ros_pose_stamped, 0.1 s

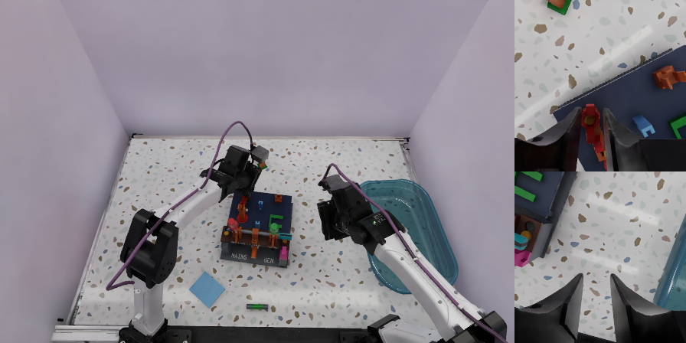R 277 -178 180, 54 18 -82, 32 -95 0, 29. L 452 54 110, 55 -37 -75, -56 -83 0, 23. Camera -94 14 996, 56 1 -83, 1 -100 -1
right_pose: {position: {x: 0.2767, y: -0.1783, z: 0.1798}, orientation: {x: -0.942, y: -0.154, z: -0.296, w: 0.047}}
right_gripper: {position: 0.0285}
left_pose: {position: {x: 0.4522, y: 0.0537, z: 0.1103}, orientation: {x: 0.893, y: -0.275, z: 0.341, w: 0.102}}
left_gripper: {position: 0.0235}

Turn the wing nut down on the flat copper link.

right_pose: {position: {x: 0.2766, y: -0.1783, z: 0.1800}, orientation: {x: -0.941, y: -0.154, z: -0.296, w: 0.047}}
right_gripper: {position: 0.0290}
left_pose: {position: {x: 0.4538, y: 0.0560, z: 0.0997}, orientation: {x: 0.895, y: -0.280, z: 0.331, w: 0.101}}
left_gripper: {position: 0.0241}
